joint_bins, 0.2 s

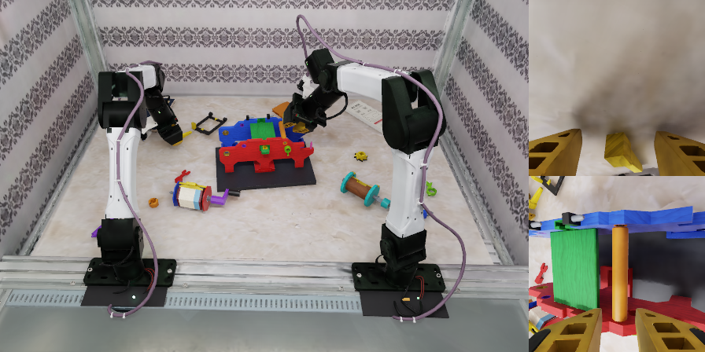R joints 24 103 84 -42 -22 28, 379 -67 144, 25 52 -82, 11 -85 -51, 21. L joints 3 138 116 -62 16 -113, 490 287 13, 10 -25 -96, 90 44 -2, 47. Camera -534 -14 820, 73 2 -69, 2 -100 0

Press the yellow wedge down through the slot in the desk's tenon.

128 128 128 128 128 128 54 130 123 137 114 128 131 132
